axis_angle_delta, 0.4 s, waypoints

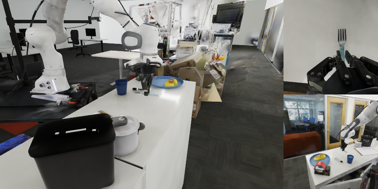R 566 -229 57, -4 1 -100, 39 92 -1, 17. Camera 496 -1098 409, 5 92 -38, 100 -5 0

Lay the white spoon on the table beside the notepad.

position: -1.8 -7.1 -0.7; rotation: 0.00 -0.21 0.98 9.8; gripper: 0.0
